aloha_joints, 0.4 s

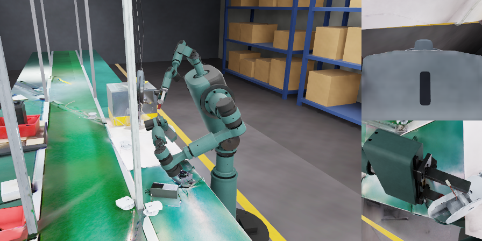R joints 78 18 87 145 3 1 -51, 396 -231 306, 30 78 -55, 17 -61 -77, 86. L joints 4 93 -5 -89 103 -42 64, 372 -133 148, -16 -80 -58, 60 -55 58, 60. Base. Head 6 63. Camera 556 1583 860, -14 -93 -34, -99 15 0
[0.076, 1.625, -0.083, -1.551, 1.796, -0.735, 1.109, 0.69, 1.367, 0.311, 1.512, 2.527, 0.059, 0.019, -0.898, 1.00, 0.000, 0.000, 0.000, 0.098, 1.097]

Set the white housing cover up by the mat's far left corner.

[0.332, 1.329, -0.313, -1.726, 1.559, -0.552, 0.765, 0.22, 1.368, 0.311, 1.512, 2.527, 0.059, 0.019, -0.898, 1.00, 0.000, 0.000, 0.001, 0.097, 1.097]
